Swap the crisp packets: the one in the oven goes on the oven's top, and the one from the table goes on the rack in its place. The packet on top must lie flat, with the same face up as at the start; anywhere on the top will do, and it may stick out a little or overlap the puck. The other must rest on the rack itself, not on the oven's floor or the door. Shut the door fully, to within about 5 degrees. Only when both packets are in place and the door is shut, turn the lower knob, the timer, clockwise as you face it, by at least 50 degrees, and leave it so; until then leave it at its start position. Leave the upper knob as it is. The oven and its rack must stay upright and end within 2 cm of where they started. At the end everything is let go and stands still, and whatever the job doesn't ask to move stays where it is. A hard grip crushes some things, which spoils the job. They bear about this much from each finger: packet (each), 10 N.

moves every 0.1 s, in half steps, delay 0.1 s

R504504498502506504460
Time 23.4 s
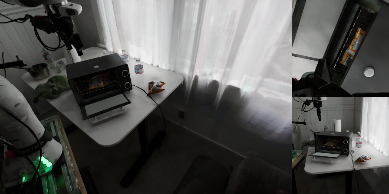C540 R414578421499599511425492565088e358498308

R508508494503512508460
R516514490506524518460
R520520489509534523460
R525524487511542528460
R527526487512544529460
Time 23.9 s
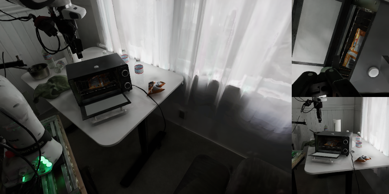C540 R416580420492599513433485573051e359498309

R529526488514546530460
R529526488514546530464
R529526488514548530473
R528526489514548530483
R529526491514548530493
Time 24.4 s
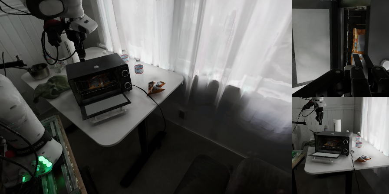C540 R421584416478594524460469586004e360497310

R529526491512548529500
R530526489512548529500
R530526489512548529500
R530526489511548530500
R532526488512548532500
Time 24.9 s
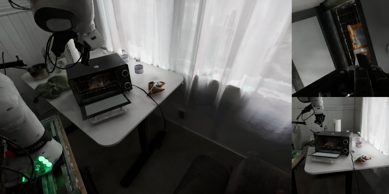C540 R426589414469587538493458590000e361496311

R532526488512548532500
R532526488511548530500
R532528488511548530500
R530530489510548532500
R526534491511544536500
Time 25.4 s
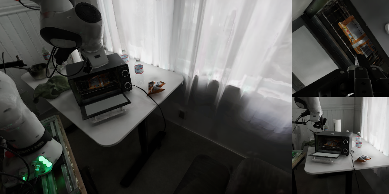C540 R431593411465577554527453584000e364495313

R525540492511542539500
R522548495513536543500
R520556498512532544500
R516562500513526546500
R510562503516522548500
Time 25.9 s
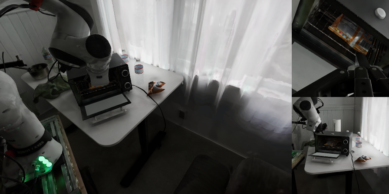C540 R435601409462563568558459570000e373492317

R508562507518518550500
R513560509518518550500
R519560511518518550500
R524560512518518550500
R524564512518516550500
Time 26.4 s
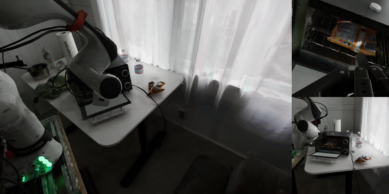C540 R434611409457542580578473556000e393490329

R524566512519516548500
R515570526521514547500
R508570533520512544500
R507558532515508531500
R501546535513504522500
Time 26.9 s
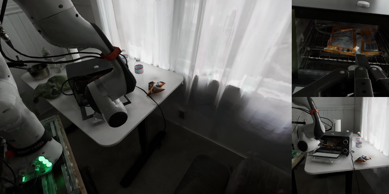C540 R434622412456519588589493546000e417497348

R499530538514502515500
R497518540514502512500
R498512536512502510500
R501508530512502508500
R504504520509502505500
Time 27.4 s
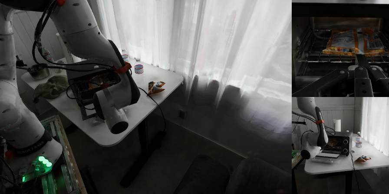C540 R432628418456511589590499545000e428506359

R506502518509502505500
R504500517509502505500
R502500520509502505500e520518504
R500502521509502505500e522518505
R503500518507502504500
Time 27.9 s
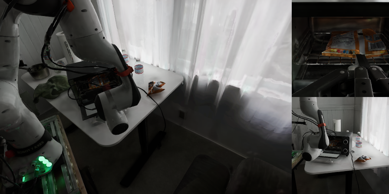C540 R431630421455507589590500545000e431509361

R507498514506502502500
R508494509507502501500
R508492509507504501500
R508492507506504500500
R508492507
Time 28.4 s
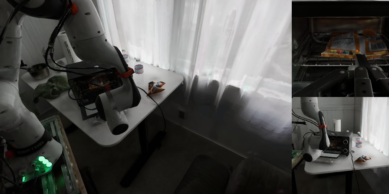C540 R431631422456506589590501544000e432510362

R506494505
R503496503
hold
hold
hold
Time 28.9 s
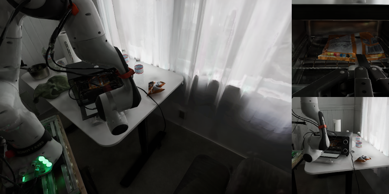C540 R431630423457504590590500543000e433511362

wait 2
R492500519
R484500537
R470500559
R459504575499498502500
R460508566
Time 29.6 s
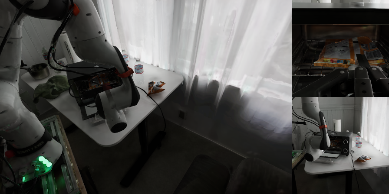C540 R430629428458501591591499542000e432511363

R458512567494496500500
R459514570493496499500
R468514562491498498500
R464514567491498498500
R463514574493498499500
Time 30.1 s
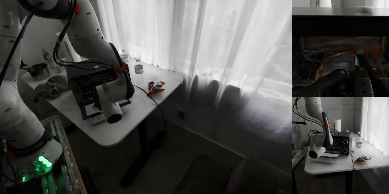C540 R423628442458499591591499542000e429511369

R467514564493498499500
R464516567492496501500
R467516566490498499500
R472516560490498499500
R473516553492498501500
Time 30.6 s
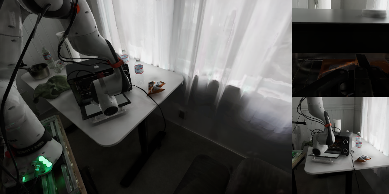C540 R417628455458498591591498542000e426512373

R478516544492498501500
R482516537492498501500
R487516528489498501500
R489518522487498500500
R490520521486498498500
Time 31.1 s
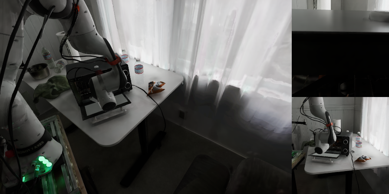C540 R413628462458498591591498542000e424513376

R489520519484498497500
R490518515486498498500
R488516514484498497500
R490516512481498497500
R491514511483498496500
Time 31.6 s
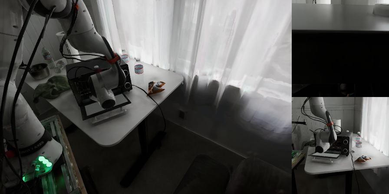C540 R412630465458502591591498542000e423513378

R493508508486498498500
R495506503489500498500
R497504500489500498500
R496504499489500498500
R496504499489498498500
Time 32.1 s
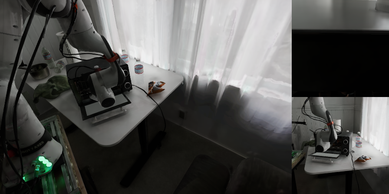C540 R411631467458504590590499543000e422513378

R496504499489498498500
R496502499490498499500
R495500496493500499500
R497500495
R498500493
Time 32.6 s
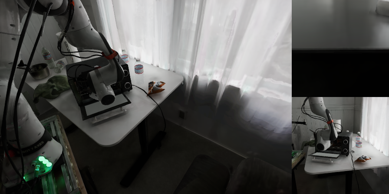C540 R411632467457509590590500543000e420511377

R499500492
R501500493
R501500496
hold
hold
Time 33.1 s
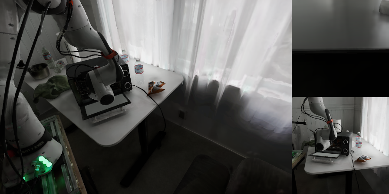C540 R411632467457510590590500543000e419510377

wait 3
R500500500
R500504500
R500506500
R500508500
R500512500
R500514500
R499518502
R506520490
R511522478500496500500
R515524468498496499500
R517528459497494497500
R516526453495492496500
R517524449493492496500
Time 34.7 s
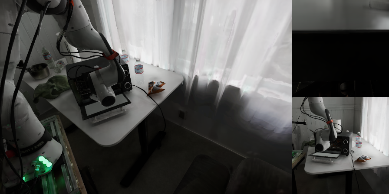C540 R413632464457510590590500543000e420510377

R514522456494494498500
R512518458494494498500
R508518460493494499500
R507516461493494499500
R506516466493494499500
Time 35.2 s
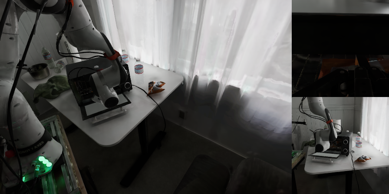C540 R416633459455512589589499545000e421510375

R507516467493496499500
R506514468494496500500
R507514467493494499500
R506514468493494499500
R507512474494496500500
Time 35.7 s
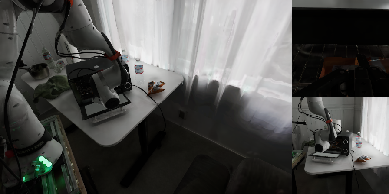C540 R417633455454514588589498546000e421509374

R504516480494496500500
R500518484494496500500
R499522486494496500500
R500500500500500500500
hold
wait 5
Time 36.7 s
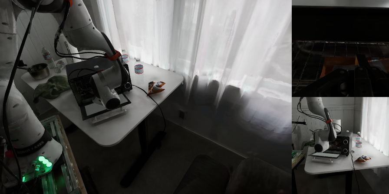C540 R418633454455514588589499546000e421509373

hold
hold
hold
hold
hold
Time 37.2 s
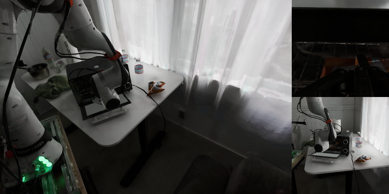C540 R418633454455514588589499546000e421509372

R498490499
R498474499
R507468485496500505500
R512466471494502510500
R524470444487502521500
R535476425482504530500
R536480428484504528500
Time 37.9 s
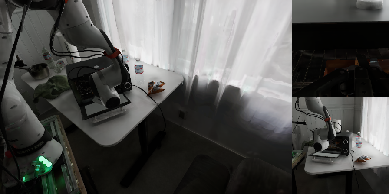C540 R420630450455515588589505545000e420506369

R537480423483506533500
R534478421483508538500
R525476434486506535500
R519478448485508539500
R511478459484510544500
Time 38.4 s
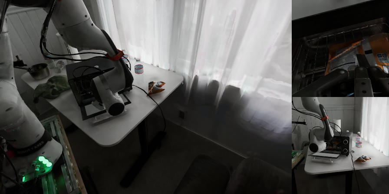C540 R428630436457519588589526538000e422503362

R503482469480512548500
R499484473478514550500
R500486476477516551500
R500488476475516550500
R502492476474516549500
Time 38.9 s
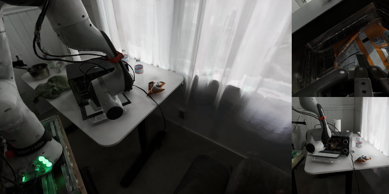C540 R429630431459520589580555524000e421502359

R504494477472518548500
R504496477472518548500
R505494478472518548500
R507494477472518548500
R508494478472518548500
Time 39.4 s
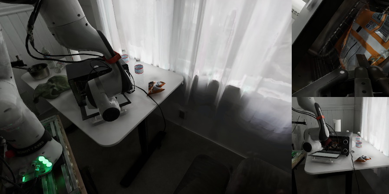C540 R429632427462525589562578504000e420501357

R507496477472518548500
R505498478474518549500
R500510487475516547500
R498518496478514541500
R497522500481512534500
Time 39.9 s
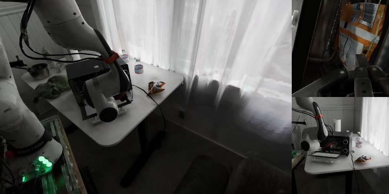C540 R430633424465530589536592484000e418499355

R498524506485510527500
R497526510488508524500
R495526515490506521500
R497528516492506519500
R500522516494504513500
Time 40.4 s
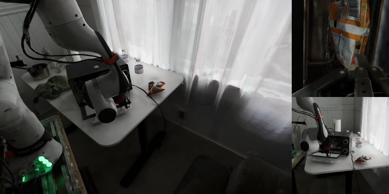C540 R429636424466532588521594474000e419500356

R503522515494504513500
R506524518493504515500
R506520518494502510500
R508516518496500507500
R507512516
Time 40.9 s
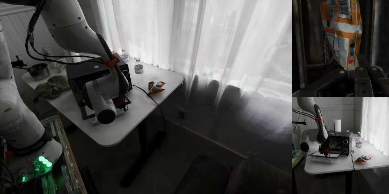C540 R428639424465533588514594470000e420501358

R508510515
R508510515
R508510515
R507508514
R505506510
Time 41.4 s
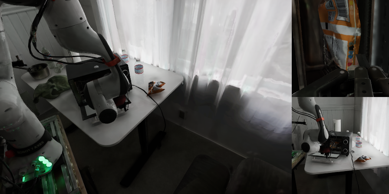C540 R429640425465533588513594470000e421502359

R503504503
hold
R503496497
R503494497
R501494498
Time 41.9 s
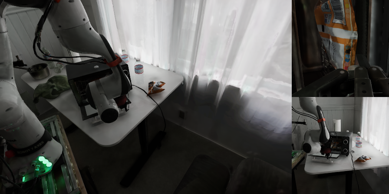C540 R429641426464533587512594469000e422503361

R500492500
R497492500
R497492500
R497494500
R497496500
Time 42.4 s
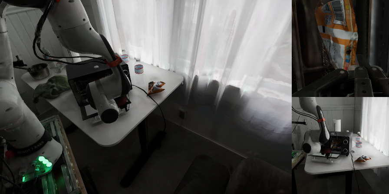C540 R429641426465533588512594469000e422503361

R498496499
hold
hold
hold
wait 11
R493502515503502500540
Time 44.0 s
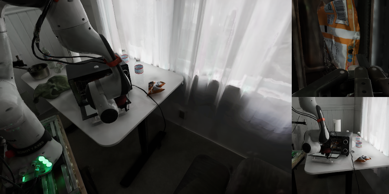C540 R429640426465532588512595470000e422503361

R487502528506502502540
R480502541510504503538
R477506549512504505530
R477512551512504505521
R477518551512504505512
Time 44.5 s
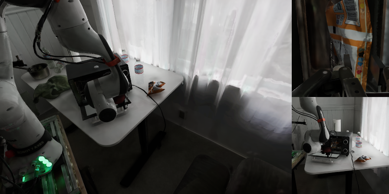C540 R427638431465528590510596474035e421503362

R481520550512504505500
R485520548510504503500
R494520537506504502500
R501520527
R504508520506502502500
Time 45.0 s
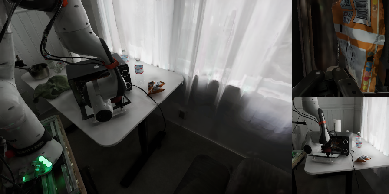C540 R422638437467522592508597479043e422506366

R507496516507502504500
R507488516510502503500
R508482515512502505500
R508478515515502505500
R508476515516502506500
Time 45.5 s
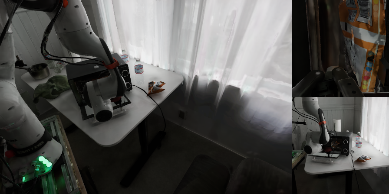C540 R422635438466518592506598483043e423506366

R508486509513502503500
R508496507509500502500
R505504504
R505508504
R503510503
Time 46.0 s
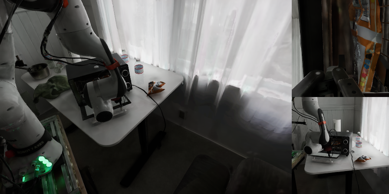C540 R422632439467512594504599489043e423506366

R503510503
R503510503
R503510505
R500508506
R500504506
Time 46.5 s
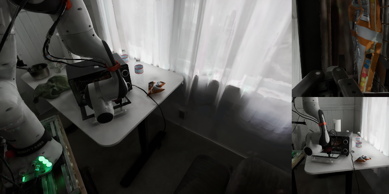C540 R423633439467511594504599490043e425507366

hold
hold
hold
hold
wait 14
R498500496
